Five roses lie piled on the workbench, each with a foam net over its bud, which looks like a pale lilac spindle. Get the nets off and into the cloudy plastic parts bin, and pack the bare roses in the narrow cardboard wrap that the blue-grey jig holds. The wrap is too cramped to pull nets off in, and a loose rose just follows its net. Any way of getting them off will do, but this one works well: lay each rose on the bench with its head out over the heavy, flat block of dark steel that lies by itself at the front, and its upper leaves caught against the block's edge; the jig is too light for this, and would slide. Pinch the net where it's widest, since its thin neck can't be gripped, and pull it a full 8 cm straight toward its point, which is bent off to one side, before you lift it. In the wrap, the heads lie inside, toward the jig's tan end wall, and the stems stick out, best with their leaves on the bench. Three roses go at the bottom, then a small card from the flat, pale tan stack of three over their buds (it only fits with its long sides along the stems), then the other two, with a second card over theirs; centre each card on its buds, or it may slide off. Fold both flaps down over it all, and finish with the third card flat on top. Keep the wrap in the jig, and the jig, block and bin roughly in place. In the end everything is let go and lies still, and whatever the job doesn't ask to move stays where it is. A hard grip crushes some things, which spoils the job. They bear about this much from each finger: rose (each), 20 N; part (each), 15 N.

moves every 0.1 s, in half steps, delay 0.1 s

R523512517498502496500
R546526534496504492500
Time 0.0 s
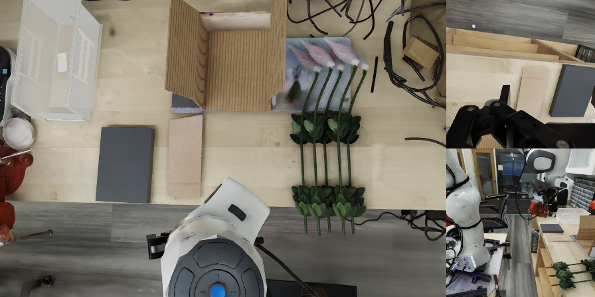C579 R467657234474597501404475487088e499549125

R579544559495506486500
R604556582493506480500
R618564597491506476500
R625570605491506476500
R625572609491506476460
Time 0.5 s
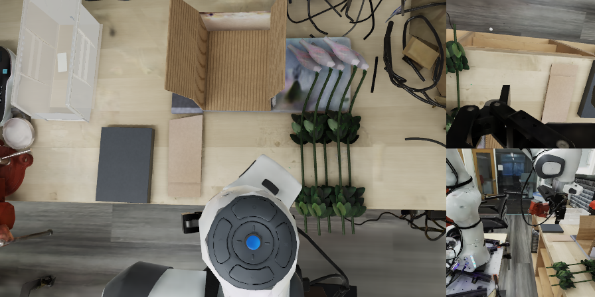C579 R484666244484599499402484492088e498549137

R625572611491508476460
R623570609491508476460
R619568607491508476460
R608562597491508478462
R598556592493508478472
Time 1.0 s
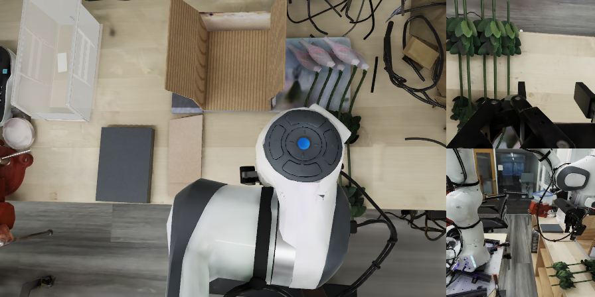C579 R503677259496600495400496496053e498553158

R583552578495508482481
R571548569495506484491
R552548552497506488500
R540550538500504490500
R525534527500504492500
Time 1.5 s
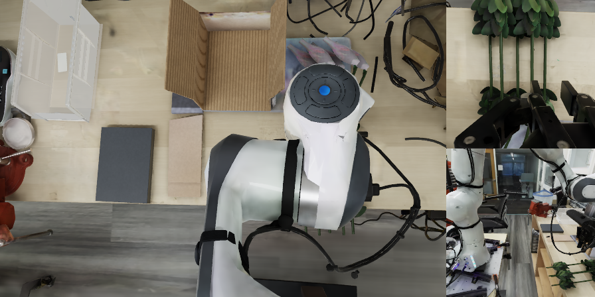C579 R516687269504600491400504499029e499559173

R519518519500502494500
R515504515
R513496513
R513494511
R513494511
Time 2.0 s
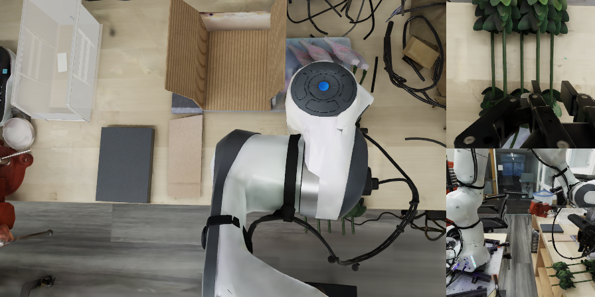C579 R518691270506599490400506499029e499562177

R510496510
R506500506
hold
hold
hold
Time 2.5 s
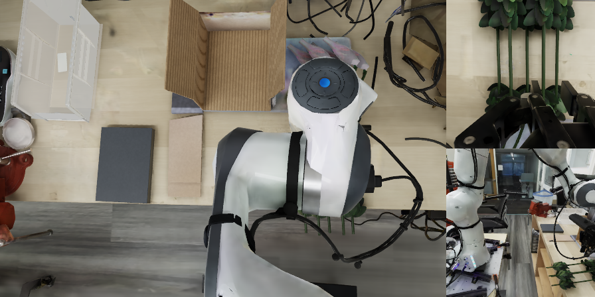C579 R519691272507599491400507500029e500562177

hold
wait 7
R502524490
R503550482
R505574478
R505592478502502500500
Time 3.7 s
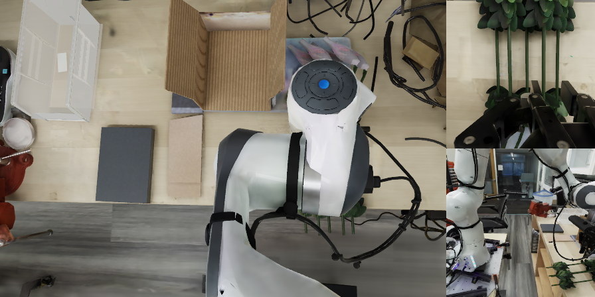C579 R519694271507599490400507500029e500563179

R505594482
R503590486
R502562492
R500536496
R500514498
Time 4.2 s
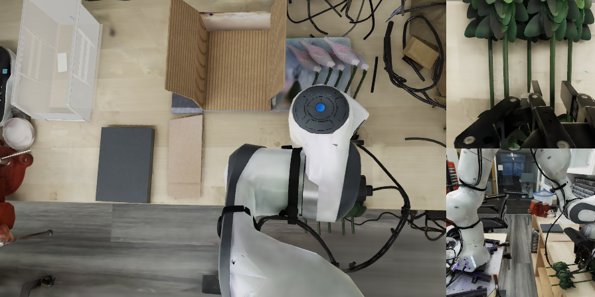C579 R520709268508599490400508500029e500567185

hold
hold
hold
hold
R496500496
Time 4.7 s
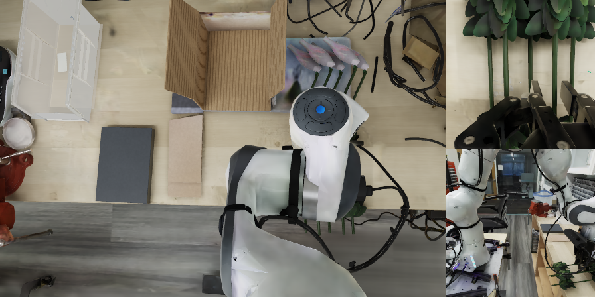C579 R521710268508599491400508500029e500568186

R496500494
R496498496500500502478
R496496496500500502478
R496496498500500502480
R498494498500500502489
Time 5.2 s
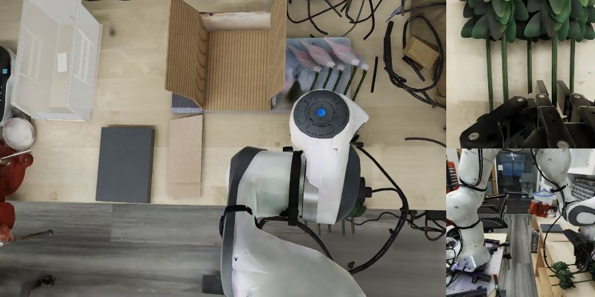C579 R520711268507599491400507501013e500568186

R498496498
R500496498
hold
hold
hold
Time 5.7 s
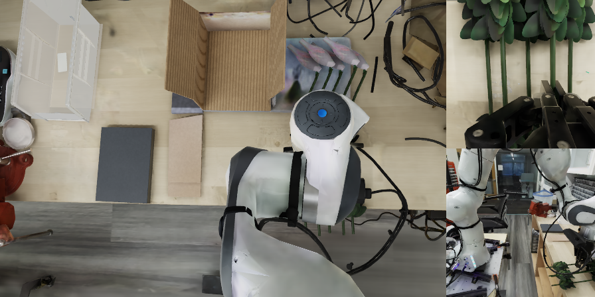C579 R520710268507599491400507502007e500568185

hold
hold
R500484500
R500468500
R500440500
R500418496
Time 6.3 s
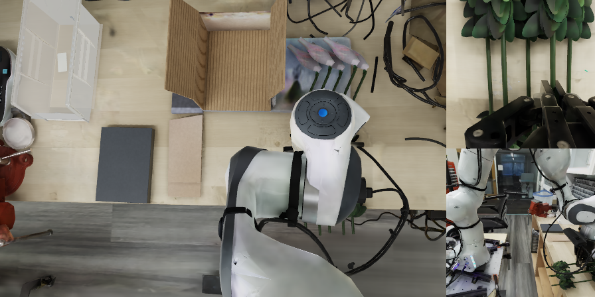C579 R520708268507599492400507501007e500567184

R502432496
R504454494
R504480494
R506500492
R506506492
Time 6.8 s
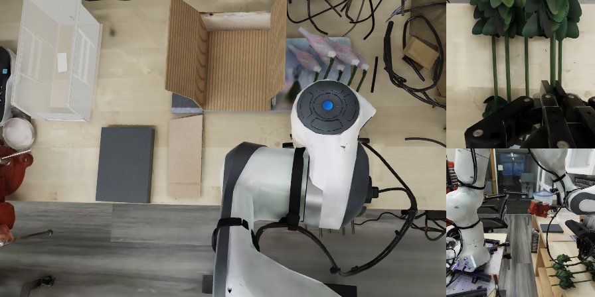C579 R519698268506600493400506501007e500563178

R506504494
R506502498
R506502502
R506502504
R504500504
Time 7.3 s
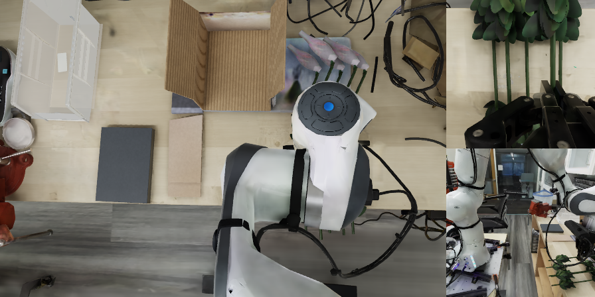C579 R520699267506599491400506501007e500563178

R502500504
R502500506
R502500506
R502502506
R500502504
R500504502
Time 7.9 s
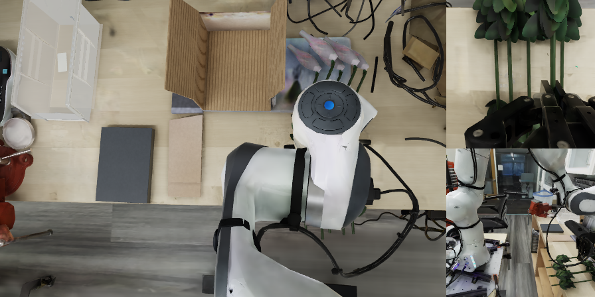C579 R520698267506599491400506501007e500563178

hold
hold
hold
hold
hold
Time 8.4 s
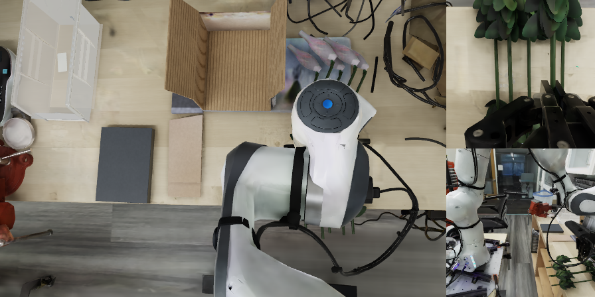C579 R520699268507599491400507500007e500563178

hold
R492478494512512497500
R485456487524524497500
R469438473544542496500
R454428454558554499500
R421422431570554503500
R413428424568544505500
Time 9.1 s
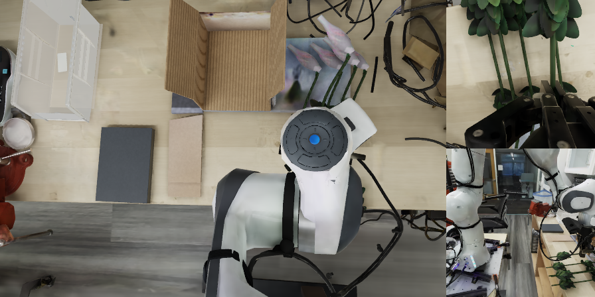C579 R518693269510599509403508521007e499558171

R409440422558532509500
R381452427546504506500
R357458438538480498500
R336470455523454487500
R322478466513436477500
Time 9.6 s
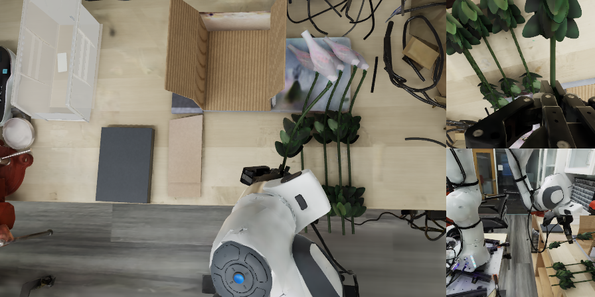C579 R500685261514591539404503529007e498552154

R321488476503424472500
R333498485495420466500
R346502495490416462500
R350510504486412463500
R352520510482412465500
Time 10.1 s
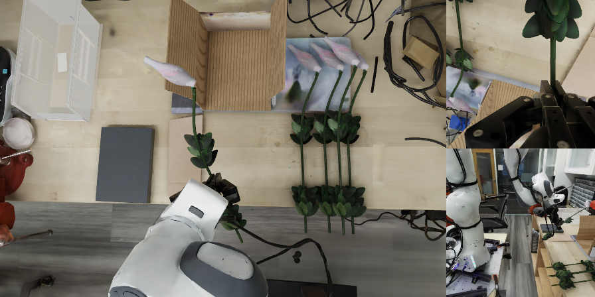C579 R468683258511588546404522480007e493551152

R352530512478410465500
R355534518479408467500
R355538522477406469500
R361538528479406469500
R367538534479404471500
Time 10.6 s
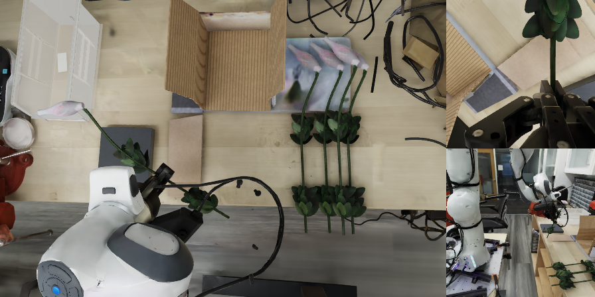C579 R441686260507591541439536430007e486555161

R374538540479404473500
R380536543479402475500
R390536553481402477500
R401534560481402479500
R413534572481400481500
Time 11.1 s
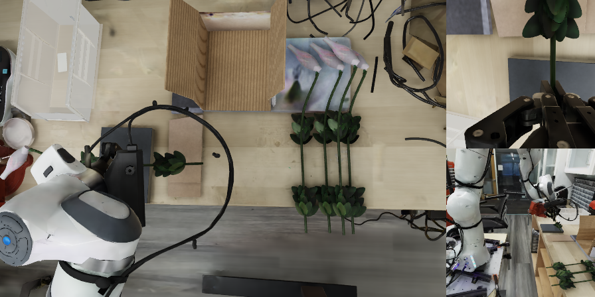C579 R420692267503594533500533406007e481563175

R419534582481400483500
R432536597481400485500
R441536611481400487500
R455538628481402489500
R466540642480404493500
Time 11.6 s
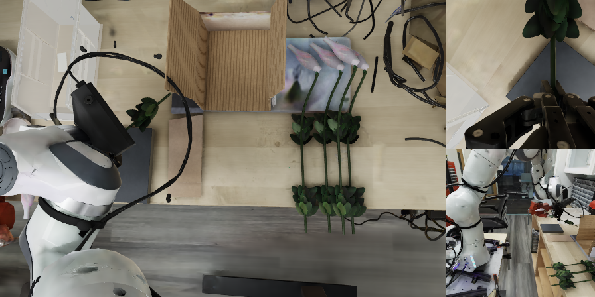C579 R411697283501597525561519423007e480577191

R479542651480410495500
R485544657480416499500
R488546647482426503500
R490550635482434507500
R484560601486448509500
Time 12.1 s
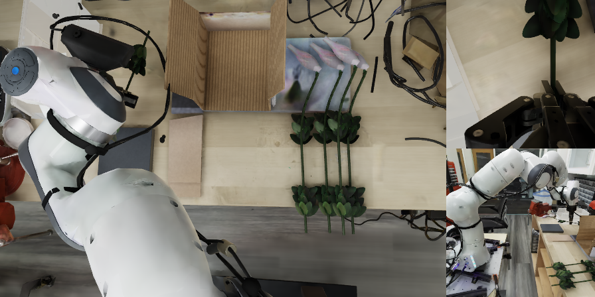C579 R414704309502599515594503465007e479600206

R477564579491460512500
R470556547495474514500
R467554515495484514500
R466534501497492512500
R468510497497494512500
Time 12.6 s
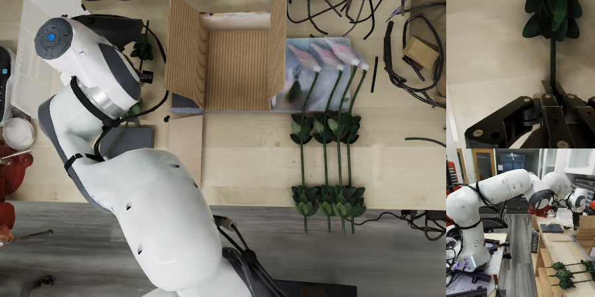C579 R416717319500599511599501485007e474622211

R468496499499496512500
R470498497497496512500
R470498497497496512500
R472498497497496512500
R476498497498498510500
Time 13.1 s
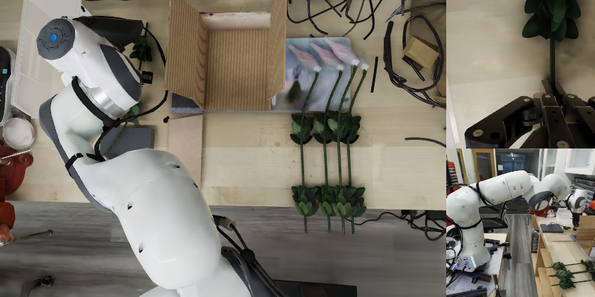C579 R415718319499599510599503486007e474624211

R484498499498498506500
R490498500
R494498504
R498498504
hold
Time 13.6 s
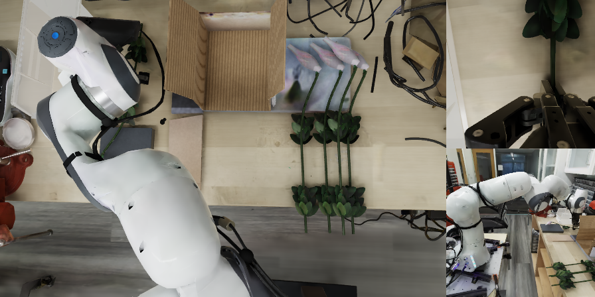C579 R412718318495599509599506487007e473625211

hold
hold
hold
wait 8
R502498500500500500522
R502498500500500500522
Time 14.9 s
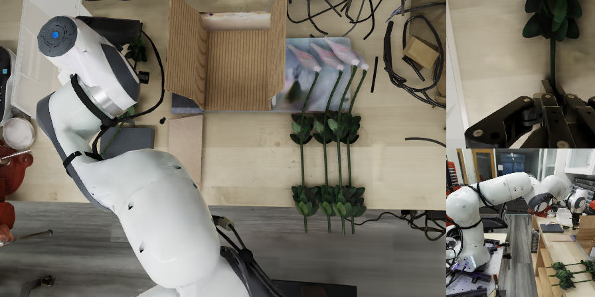C579 R412718319495599509599506487008e473626211

R502498500500500500521
R502498500500500500512
hold
hold
hold
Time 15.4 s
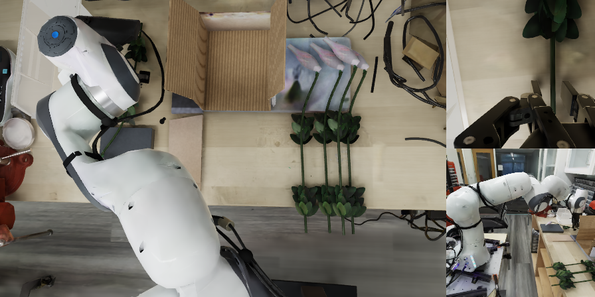C579 R412718319495599509599506487030e473624211

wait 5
R504466496
R506434492500502500500
R507396478496522500500
R508370462492542502500
R510374444486568503500
R511390429484584503500
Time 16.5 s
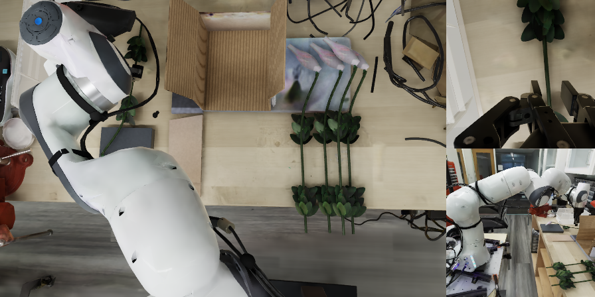C579 R412703319494599509597508476030e475617210

R511422419482596501500
R510446413480600501500
R508470408480602501500
R506480404480604503500
R506486400478604501540
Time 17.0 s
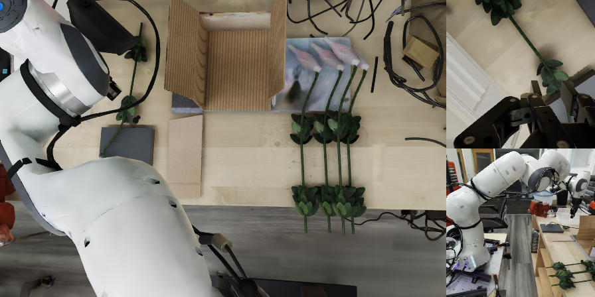C579 R410688305493600500563504422030e478599205

R506488402480604501540
R504490406480604501540
R504492408480604501540
R506496408478604499539
R506498408476604499530
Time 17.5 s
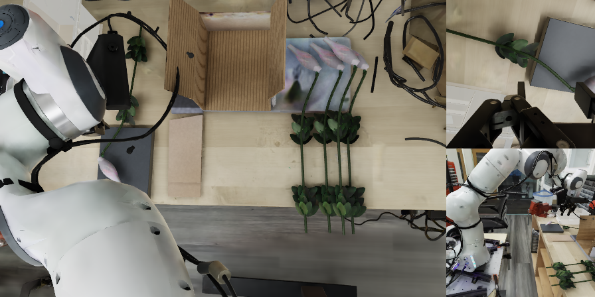C579 R409686290488599490511491401063e480588200

R508504412474600499521
R508510414472598499512
R511514423472588499500
R513518429472580499500
R511522439474570499500
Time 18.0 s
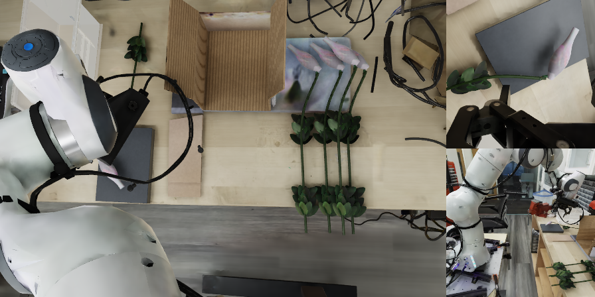C579 R408687275478595479456472415088e482580195

R510524448476562497500
R502532458484546497500
R497540466490534496500
R495530476496522496500
R497520486498516498500
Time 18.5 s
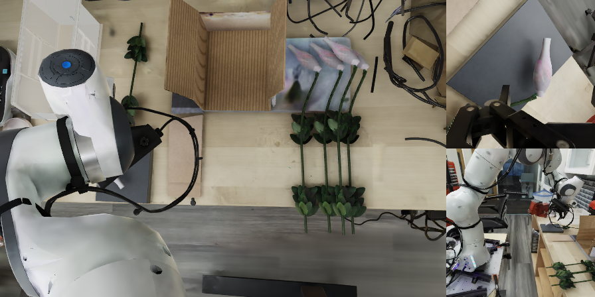C579 R408692267472592473434461435088e484577193

R498508494500510498500
R498502500502508498500
R498502502502508498500
R498502500502508498500
R500502498502506498500
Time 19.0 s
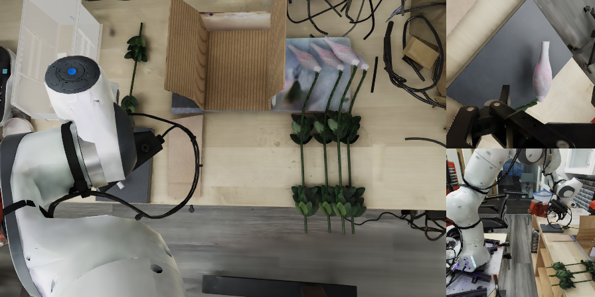C579 R408694266471592474432461438088e484577193

hold
hold
hold
hold
hold
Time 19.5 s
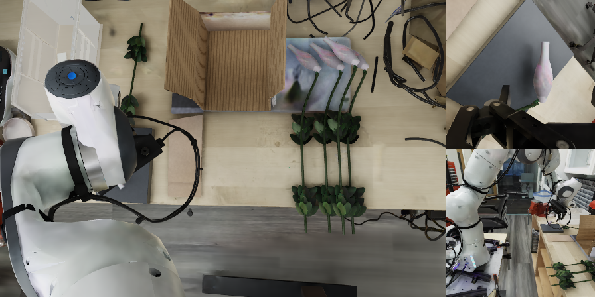C579 R408694265471592475430462439088e484577193

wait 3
R488524503
R478542503
R478544503
R476552501
R478554503
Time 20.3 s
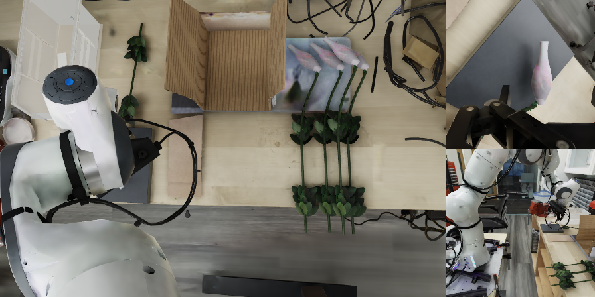C579 R406698264471592475430462439088e482578194

R482552505
R484542509
R488536509
R488532509
R488530509
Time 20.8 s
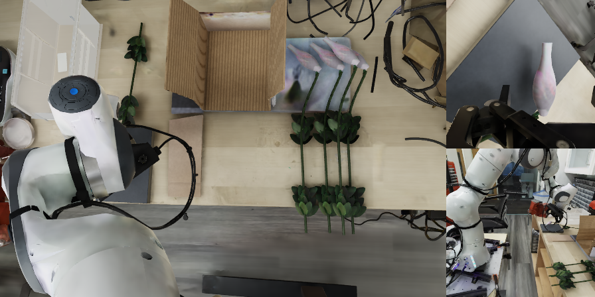C579 R404704263471592475430462439088e481581195

R488530509
R490530508
R492528508
R492528510
R492524510
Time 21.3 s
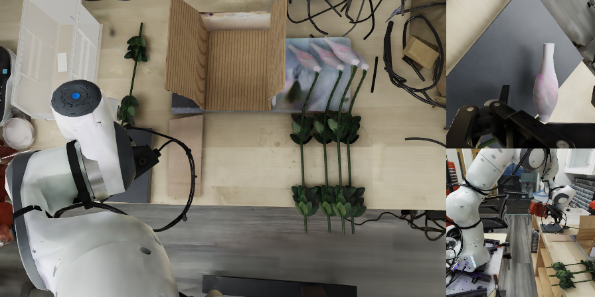C579 R402706262471592475430461440088e480582196

R494520510
R495516512
R497514512
R497514512500498498460
R497514512500498498460
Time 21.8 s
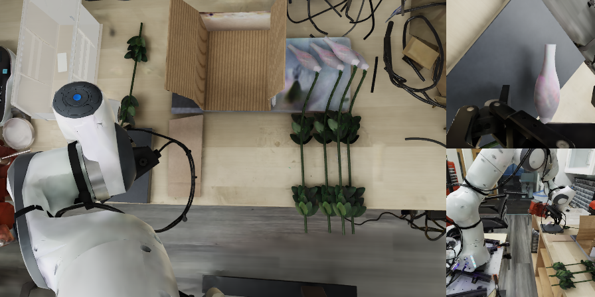C579 R402708262471592475430461440087e480583197

R497512512500498498460
R496510510500498498460
R498506506500498500462
R500502502498498500472
R502498500498498500482
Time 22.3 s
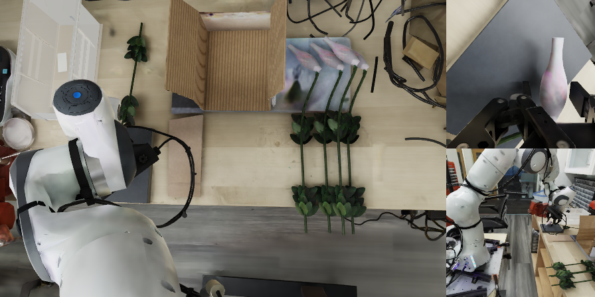C579 R401710264471592475430462439043e479585198

R502496496498498500491
R502494496
R502496496
R502496496
R502498496
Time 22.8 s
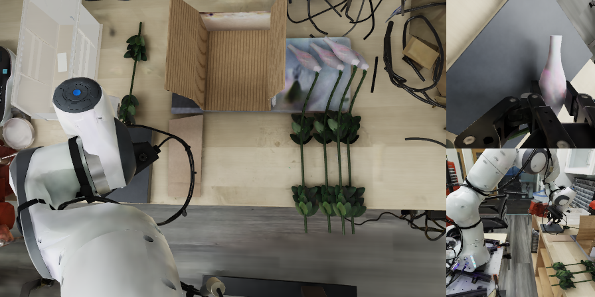C579 R401709264471592475431462439029e479585198

R502498496
R502498496
R502498498
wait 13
R500498498500500500540
R500498498500500500540
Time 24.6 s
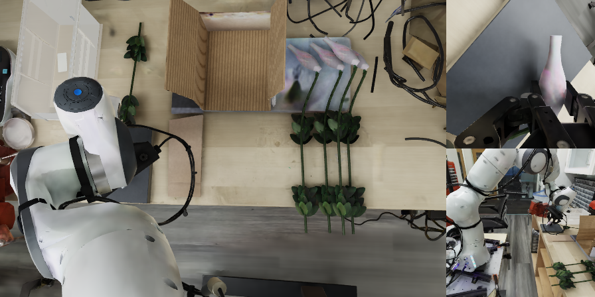C579 R402709264471592474431461439030e480585198

R500498498500500500540
R500500500500500500540
R500500500500500500539
R500500500500502500530
R500500500500502500521
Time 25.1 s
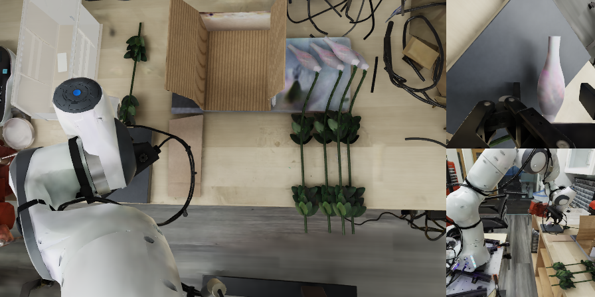C579 R402709264471592474431461439072e480585198

R500500500500502500512
hold
hold
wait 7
R500500498
R500500498500502500460
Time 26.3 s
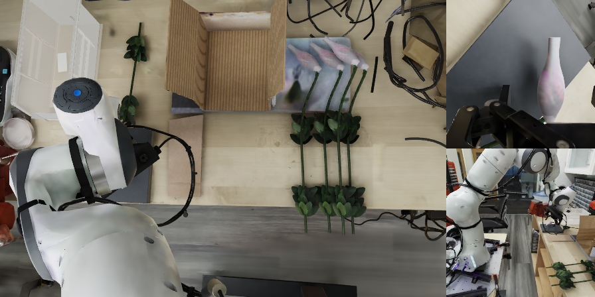C579 R402709263471592474431461439088e480585198

R500500500500500500460
R500500500500500500460
R500500500500500500460
R500500500500500500462
R500500500500500500472
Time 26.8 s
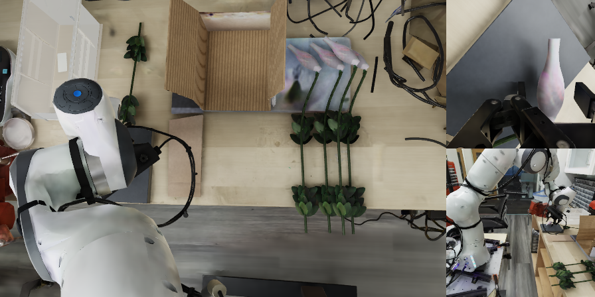C579 R402709263471592474431461439053e480584198

R500500500500500500481
R500500500500500500491
hold
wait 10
R511500487
R523500475
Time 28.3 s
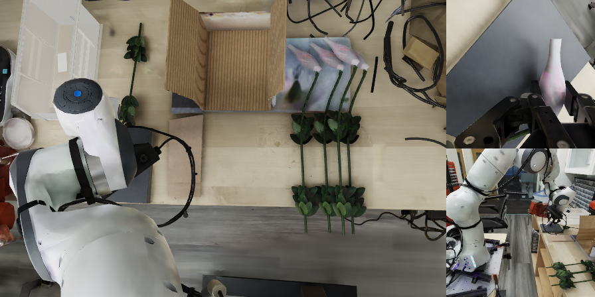C579 R402709263471592474431461439029e480584198

R534500464
R540498456
R552498442
R559496423
R549496422
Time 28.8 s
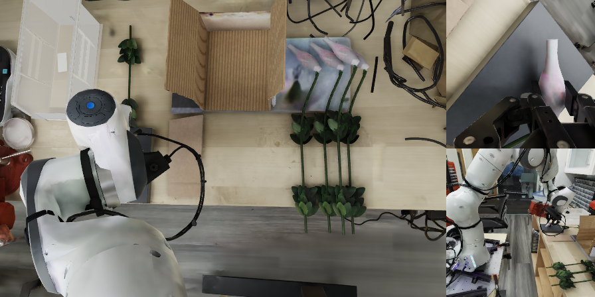C579 R409710259471593477429463440030e483579194

R552496410496494500500
R549494422
R545492436
R534486454
R521480471
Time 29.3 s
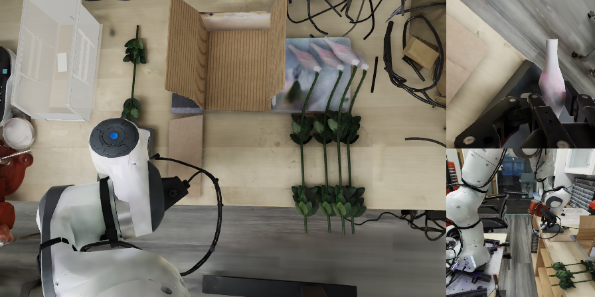C579 R418710247472592474429462441029e486572189

R505452486502496502500
R498426492502496504500
R494434496502494504500
R498450494500494502500
R498474492498494502500
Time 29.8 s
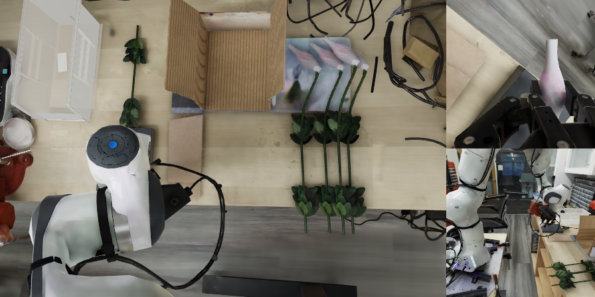C579 R419703245472593476429463440029e487567183

R498490490498494502500
R496496492496494502500
R494496494496494502500
R494494498498494504500
R494496502
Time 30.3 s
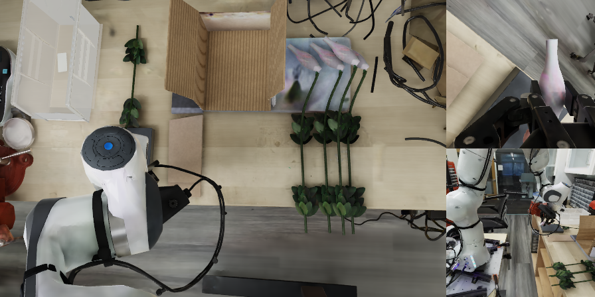C579 R420701243472593475430462439029e488565181

R496496504
R496498504
R496500504
R496500504
R496502502
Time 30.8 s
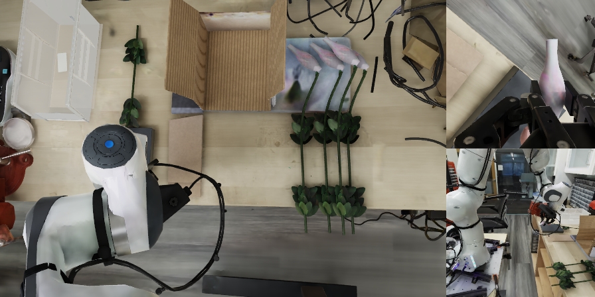C579 R420700244471592475431462438029e488565181

R496502502
R498504500
R498504500
R498504500
R498504500
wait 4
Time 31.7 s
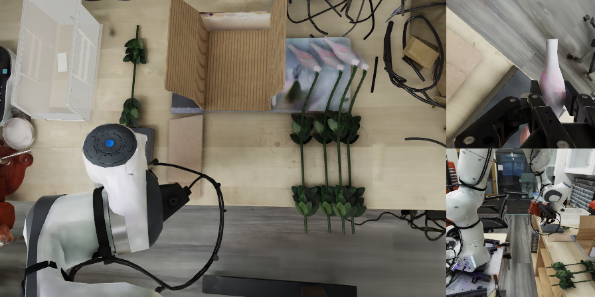C579 R419700244471592474431461439029e488566182

hold
R481478515504502498500
R461456530508502498500
R424440555516504495500
R399434572522506493500
R382434587526508491500
R376440601530510491500
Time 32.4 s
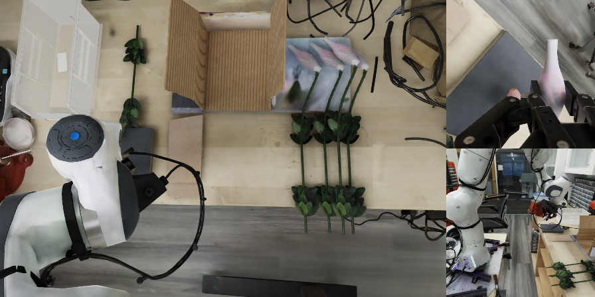C579 R408691251470594482431465436029e485566182

R375448614532512491500
R375456624532512491500
R376460632532512493500
R376462637534510493500
R382466647536510492500
